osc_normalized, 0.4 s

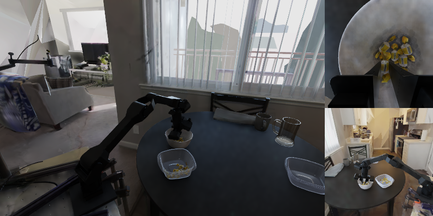R 530 142 48, 19 6 -98, -80 -57 -19, 12. Camera -36 -511 617, 52 75 -41, 83 -56 0

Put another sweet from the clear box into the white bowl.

[-0.008, -0.006, -0.006, -0.001, 0.004, -0.003, 0.89]
